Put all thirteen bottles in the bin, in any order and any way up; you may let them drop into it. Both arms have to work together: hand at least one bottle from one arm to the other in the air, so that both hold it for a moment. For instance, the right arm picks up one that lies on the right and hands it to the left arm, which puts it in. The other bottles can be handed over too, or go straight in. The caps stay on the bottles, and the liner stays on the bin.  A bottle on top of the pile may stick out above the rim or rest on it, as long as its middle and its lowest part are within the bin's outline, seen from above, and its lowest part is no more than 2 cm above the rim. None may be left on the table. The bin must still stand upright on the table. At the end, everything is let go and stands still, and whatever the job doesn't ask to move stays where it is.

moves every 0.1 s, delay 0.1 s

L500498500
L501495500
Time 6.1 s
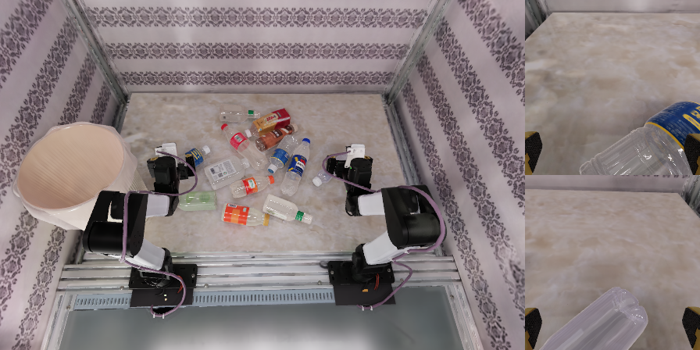C561 R581715397508538592600494494093 L426714394483540590599504516094

L502491501
L503486502500501500500
L502483504495504504500
L503481506490507508500
L504484506485511511500
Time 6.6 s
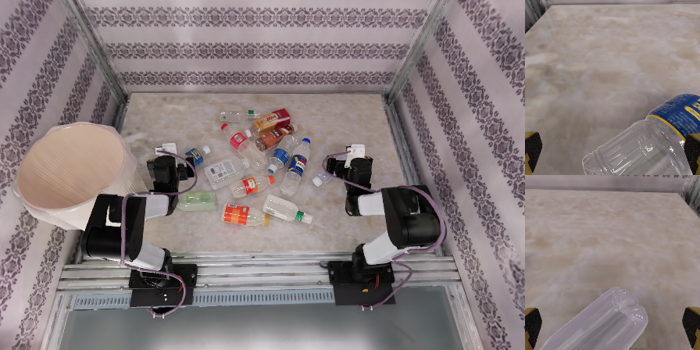C561 R581715397508538592600494494093 L426714394483545588599506515094

L505492502480513513500
L504501497476515513500
L504504495475516513500
L504503494475517512500
L505505494474518511500
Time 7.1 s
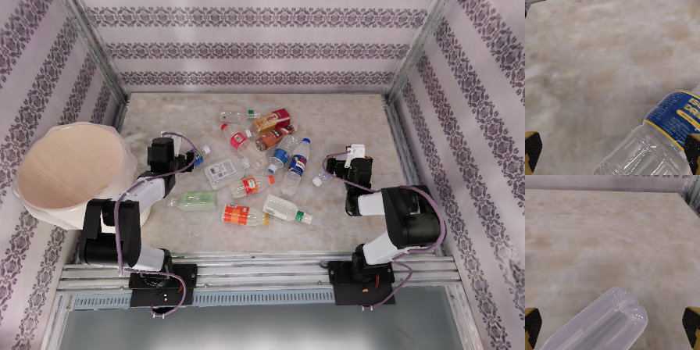C561 R581715397508538592600494494093 L427710397488561579598522499094

L505508493473519510500
L505511491472519509500
L505511489472520507500
L505509489473520506500
L505508489473521504500
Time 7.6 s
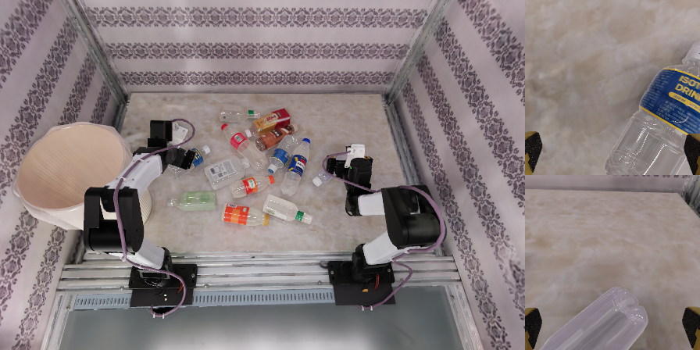C561 R581715397508538592600494494093 L428710399494579560592528472094

L506507487473521503500
L506506486473522501500
L507505484472522500500
L507504483472522497500
L507504482472522496500
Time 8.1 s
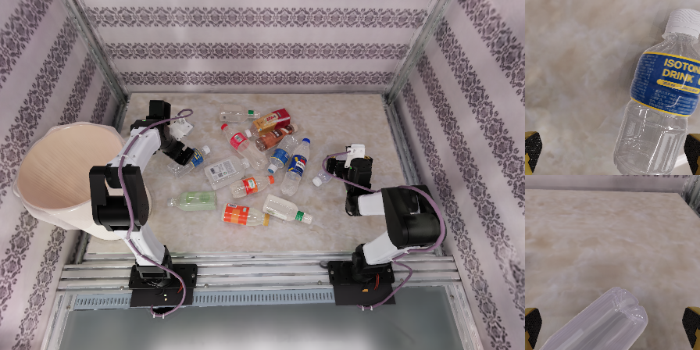C561 R581715397508538592600494494093 L429711400500592540582522448094

L508504480474520495500
L509503480477518494500
L509503478482513495500
L507502479487508495500
L505501481490504496500
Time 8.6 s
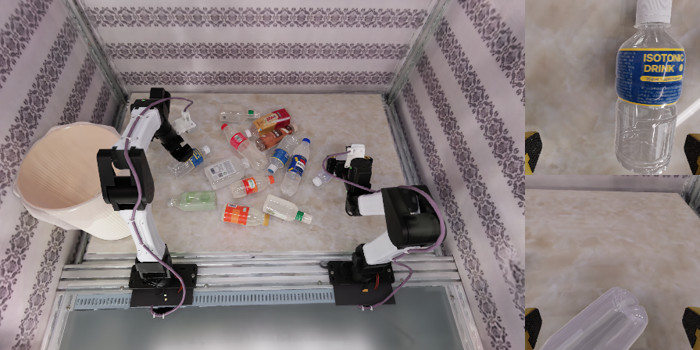C561 R581715397508538592600494494093 L431712401509598517569507428094

L504500485492503496500
L503499488494502496500
L503499490494502496500
L503499491495501497500
L502500493496501498500
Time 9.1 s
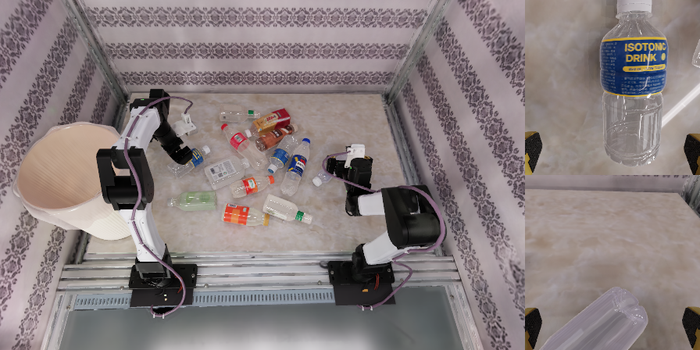C561 R581715397508538592600494494093 L431712398511599512567502426094

L502501494
L501501497
hold
hold
hold
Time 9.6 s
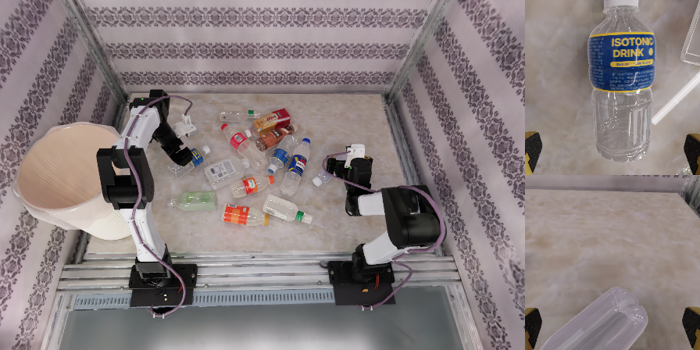C561 R581715397508538592600494494093 L432712397513599509567498425094

hold
L501505500
L503510499501498501500
L506521497
L509531496501497501500
L508538500502496501500
L508541507505496501500
L506540511506497501500
L505540512506497501500
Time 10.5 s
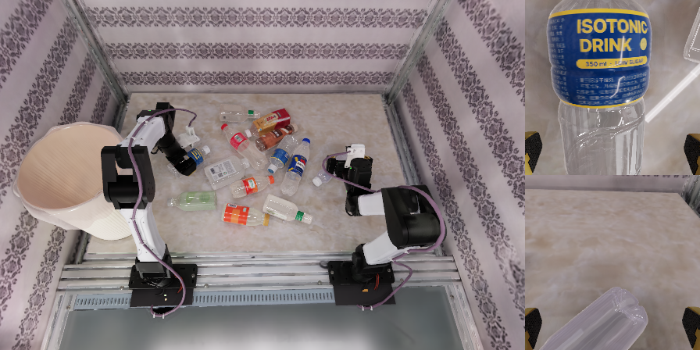C561 R581715397508538592600494494093 L434724393513599505568494427094

L504531512505498501500
L504523511505499501500
L504514510505499501460
L504510506504499501460
L504508504503499501462
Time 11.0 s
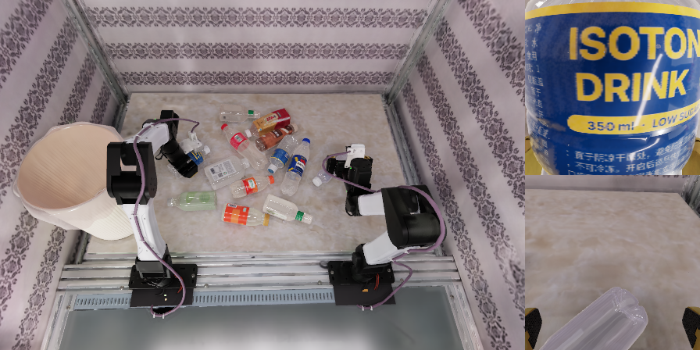C561 R581715397508538592600494494093 L434733395513599507569496428067

L504507502502499501477
L504508501502499501478
L504507501502499501478
L503507500502499501478
R497495498499501500500 L502492500
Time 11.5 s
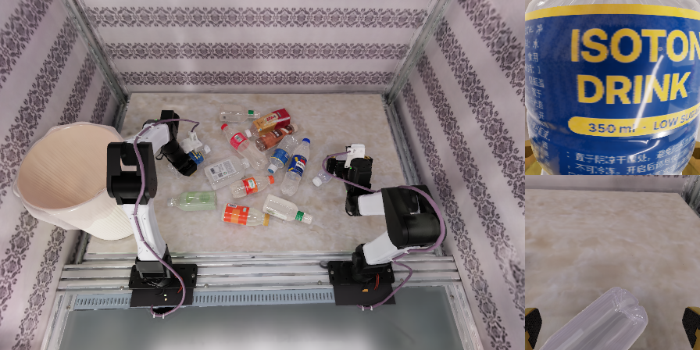C561 R581715397508538592600494494093 L434733395513599508570497428059

R494491496499502501500 L501477500
R491485495499503501500 L501462500
R494482498500503502500 L501459501
R498486499498507503500 L498449500504497501490
R500489501496510504500 L495443496505495501490
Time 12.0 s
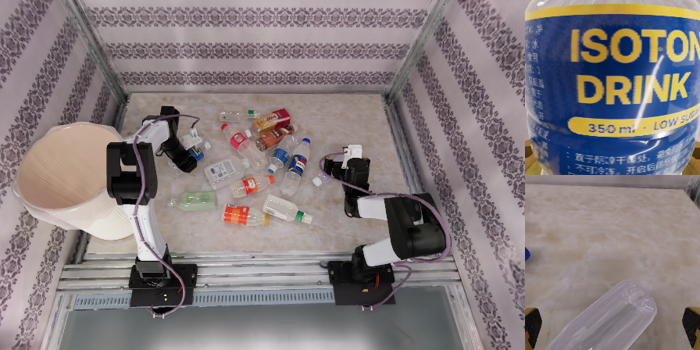C561 R578714394508541591600494494093 L435729397513599509570497428059

R498489502495512505500 L493436495506494501490
R500488502497511504500 L492442497507494501490
R502489500496512505500 L490444496506494501490
R502491499495513505500 L487445494506492500479
R500489499495514505500 L484440494506491500479
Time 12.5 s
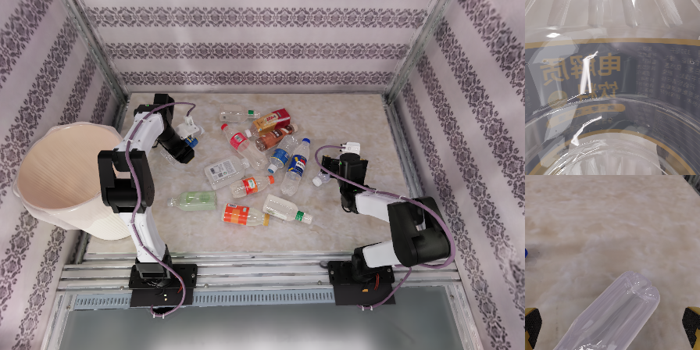C561 R576714394514550586599497486093 L435713398513598516573501431058

R500489500497512505500 L485446494506492500479
R501490498496512505500 L486444494508492500490
R502491497495513505500 L486444492509492500490
R500490498495514505500 L484439492510491500490
R500490499497512504500 L486444493510492500490
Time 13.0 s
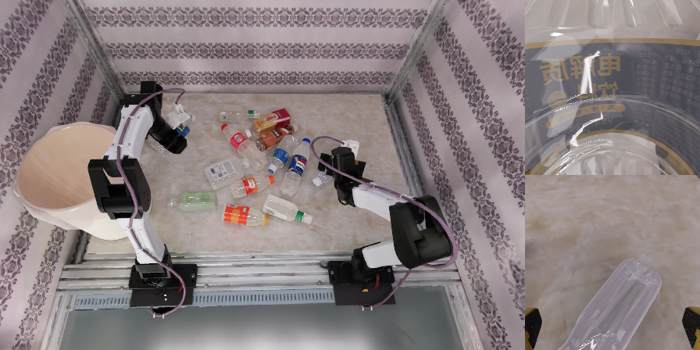C561 R574714393520558579597500475093 L430698398512596523578505438056

R501494497495513503500 L486443494512492500490
R502497496493513503500 L487444492513492500490
R500497497493514504500 L485439493515491500490
R501498497494512503500 L487445494514492500490
R501500494493512502500 L487442494516492500490
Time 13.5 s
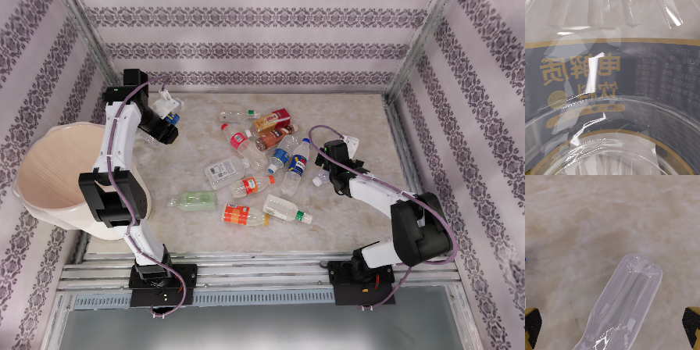C561 R573712393525564573593504464093 L426683398510593535583512446056

R501500494492513502500 L486442494516492500490
R500499495491513503500 L485437494518491500490
R501498495493512502500 L487443495516493500490
R502499493493512502500 L488442493516493500490
R501500492492512502500 L487441493515493499490
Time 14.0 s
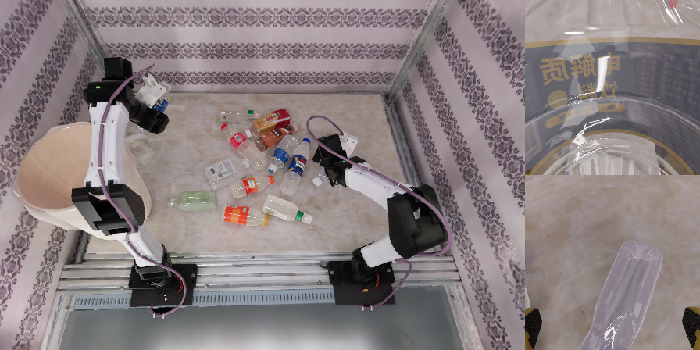C561 R571712392529571564588506454093 L422668399507587550587519455056

R500499493491513502500 L486437492516492499490
R501498494493511501500 L488445492514493499490
R501498492492511501500 L488449489512492498490
R501499490491512501500 L485450486510492498490
R499498491490512502500 L482445485511490498490
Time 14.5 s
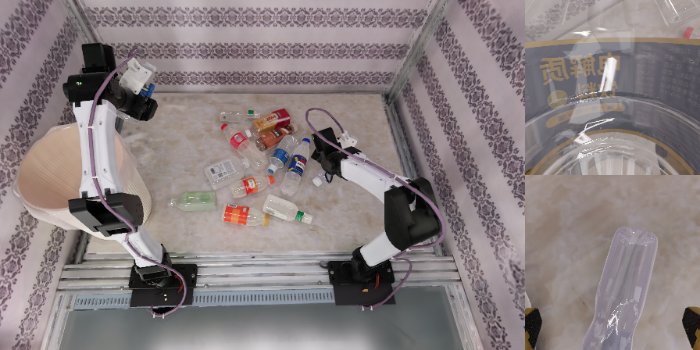C561 R570712391532578554582506443093 L417651399503579562590525465056

R499499492492510501500 L485458488508492498490
R498499489490512503500 L482476480505490497490
R496500487487514504500 L476489472503488497490
R495499488486514505500 L472490468504487497490
R496499487489510503488 L472484462508486498490
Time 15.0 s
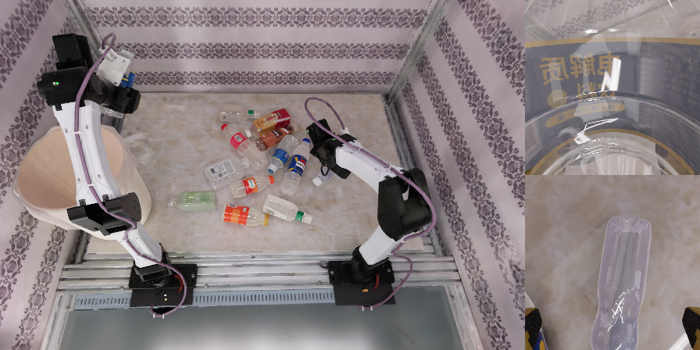C561 R568711391534584543574505432093 L409642394496575566594524478056

R498501485491507501488 L474479460512485500490
R499502485493504499494 L474479461513485500490
R499500489495503498500 L471478466513483501490
R500499492496502498500 L469479470513483502490
R501499494496502498500 L469483471511483501490
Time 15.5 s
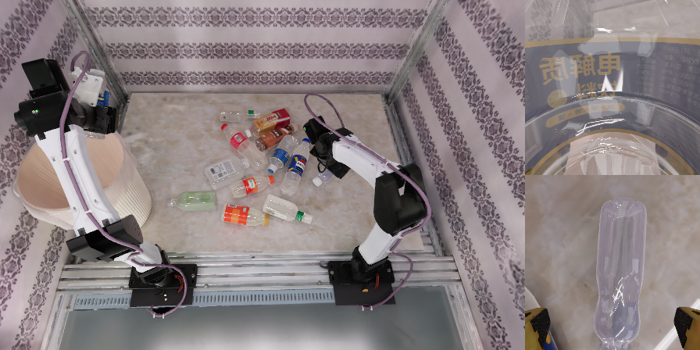C561 R566711388534587536569503428082 L398643377485575564598521499056

R502499495496501498500 L469485469510482501490
R502499496496501498500 L470483468510481501490
R502498496497501498500 L474483470509483502490
R502499496497501498500 L474483470509482502490
R502499496 L474486469508482502490
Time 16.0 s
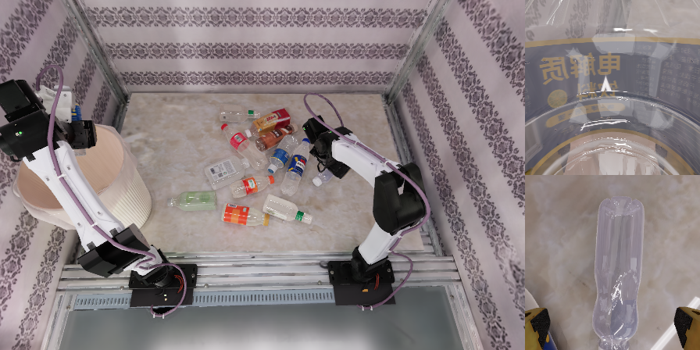C561 R566711388534587535569502427082 L385644363472575560596518523056

R501500497 L474488468507481502490
L477487470507483503490
L484486477507487504490
L487486481507489504490
L489486484507491505490
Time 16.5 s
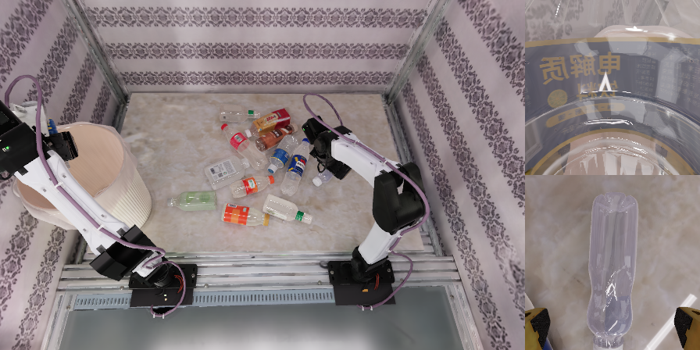C561 R566711387535588532568499427082 L376645352462575554589514544056

L492485489507493506490
L493484490507494506490
L493482491507494507490
L491482490507494507490
L493482493507495507490
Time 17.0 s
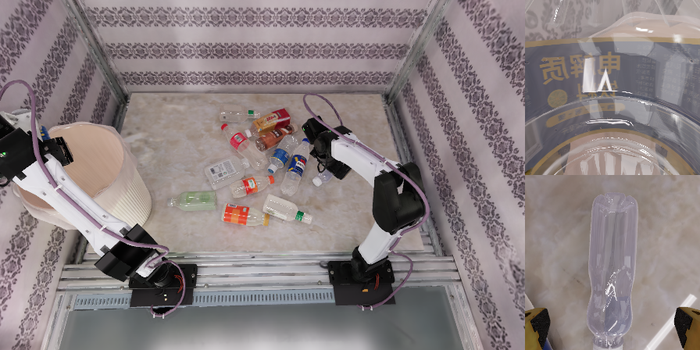C561 R566711387536588532568499427082 L374647348459576551585513550056

L493482493506495507538
L493482493506495506538
L492482491506494506526
L491483491505494506500
L494483494505496506500
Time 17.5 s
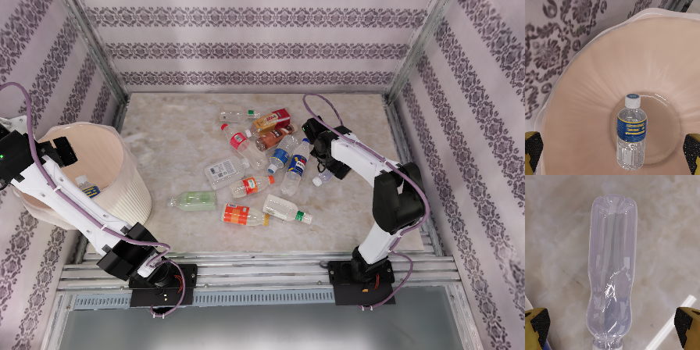C561 R567711387536587533568499427082 L371647345457576549583512555092

L496483496505497506500
L497483497505498506500
L497482497505498506500
L497482497505498506500
L497483498505498506500
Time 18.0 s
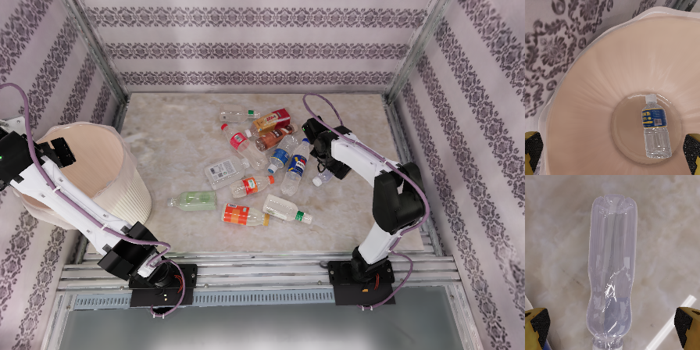C561 R567711387536587533568499427082 L371647345456576548582512556092

L498483499504499506500
L499485500504499506500
L500488499503500505500
L500492499502500503500
L499497500
